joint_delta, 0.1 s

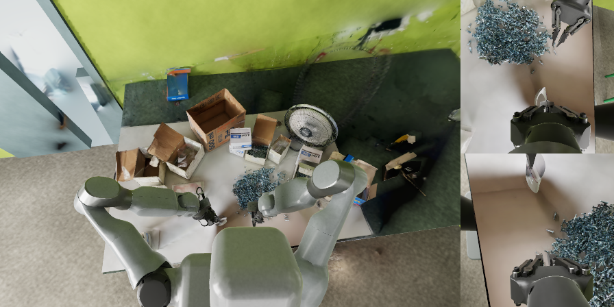R joints 63 70 -133 127 87 -21 -1, 288 -140 50, 1 9 -100, 100 -2 1, 13. L joints 133 50 -65 -123 -88 22 1, 270 45 72, -5 -48 -88, -93 -29 21, 1. Camera 42 9 1288, 45 -2 -89, -1 -100 1

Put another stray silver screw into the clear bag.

R495503482495485497496501 L500500500500500500500499
